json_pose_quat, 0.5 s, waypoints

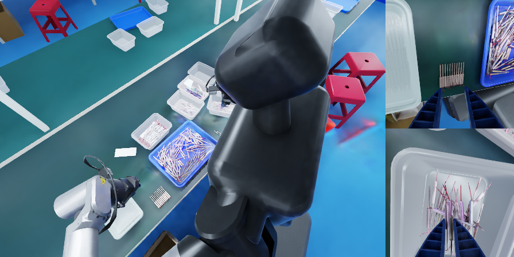R 197 -414 48, 11 3 -99, 36 -93 1, 10. L 335 213 151, -6 -32 -94, -20 -92 33, 29. Camera 62 257 917, 22 -45 -86, -90 -44 0
{"right": {"position": [0.197, -0.414, 0.048], "rotation": [0.006, -0.981, -0.185, -0.056], "gripper": 0.010}, "left": {"position": [0.335, 0.213, 0.151], "rotation": [0.166, 0.981, -0.102, -0.015], "gripper": 0.029}}

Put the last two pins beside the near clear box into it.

{"right": {"rotation": [0.011, -0.981, -0.185, -0.054], "gripper": 0.020}, "left": {"gripper": 0.030}}
